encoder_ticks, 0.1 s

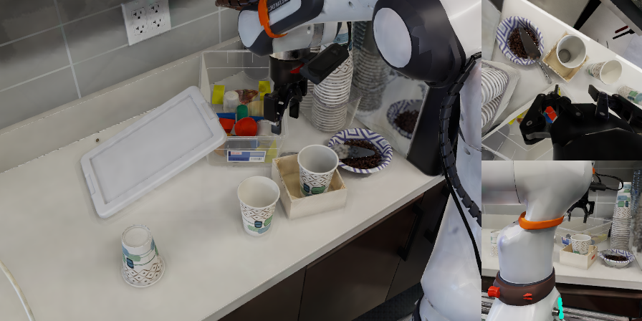R joints 15 14 -21 -122 10 124 -38, 522 -24 172, -18 7 -98, -44 89 14, 73. Camera -212 526 1021, 59 -35 -73, -51 -86 0
2218,2210,1813,663,2164,3459,1610,73

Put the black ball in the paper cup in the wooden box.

2154,2295,1826,773,2332,3409,1568,73
